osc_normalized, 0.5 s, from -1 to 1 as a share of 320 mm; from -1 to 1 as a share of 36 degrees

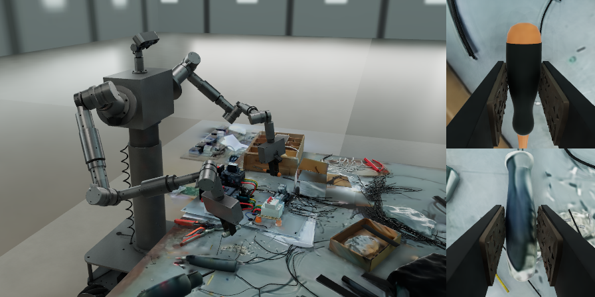R 502 -345 56, 14 31 -94, 91 -41 0, 23. L 527 260 47, 13 7 -99, -45 -88 -12, 23. Camera 937 -1615 865, -32 88 -34, 94 34 0

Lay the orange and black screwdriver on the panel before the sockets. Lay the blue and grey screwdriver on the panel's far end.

[0.000, 0.000, 0.000, 0.000, 0.000, 0.000, 0.59, 0.001, -0.012, 0.089, 0.000, 0.000, 0.000, 0.58]
